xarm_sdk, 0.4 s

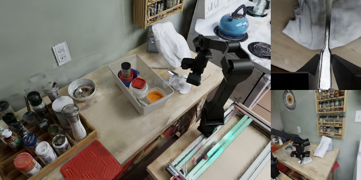R 214 -142 67, 8 4 -100, 44 -90 0, 12. Camera -147 556 815, 50 -43 -75, -64 -77 0
arm.set_servo_cartesian([214.3, -141.8, 66.9, -179.9, -4.9, 25.9])
arm.set_gripper_position(123)

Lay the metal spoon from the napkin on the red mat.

arm.set_servo_cartesian([213.2, -115.1, 112.1, -180.2, -5.5, 28.1])
arm.set_gripper_position(0)
